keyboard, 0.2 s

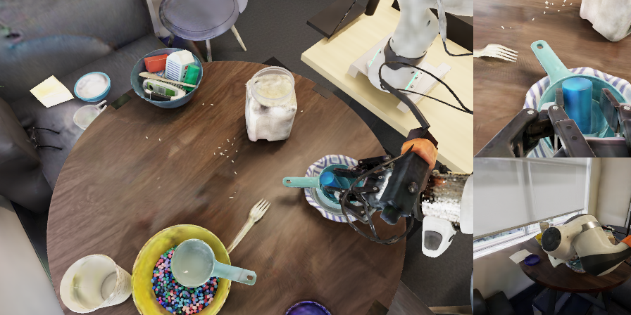R 191 566 239, -65 63 42, 53 -2 85, 41. Camera 626, -1 89 46, 100 1 0

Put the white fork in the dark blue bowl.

> x1
